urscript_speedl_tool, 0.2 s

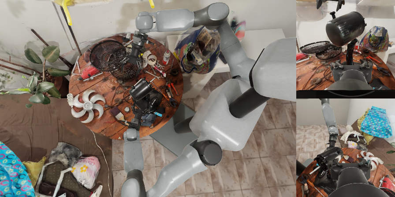R -116 795 381, -31 68 -66, -95 -16 27, 89. L -39 1003 261, 20 38 90, 98 -2 -20, 89. Camera 1190, 0 96 27, 100 0 0

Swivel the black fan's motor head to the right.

halt
